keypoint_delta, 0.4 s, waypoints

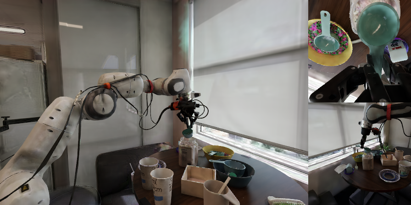R 213 208 910, 22 96 19, -84 9 53, 22. Camera 423, 0 7 100, 100 1 0

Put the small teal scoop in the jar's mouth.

R503524501479503511515499488
